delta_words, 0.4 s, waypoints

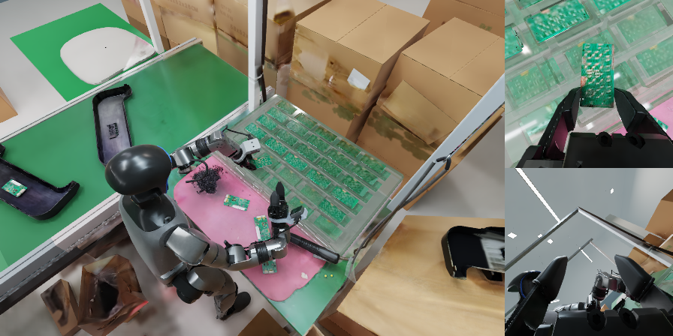R 78 772 439, -7 -78 62, 29 58 76, 67. L 1 923 641, 55 82 15, 28 -1 -96, 47. Camera 1000, 0 83 56, 100 0 0

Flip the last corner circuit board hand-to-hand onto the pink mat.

R left 13 away 38 tipaway 0 open 1 L right 3 up 102 near 32 tipnear 14 cw 7 tipright 22 close 7
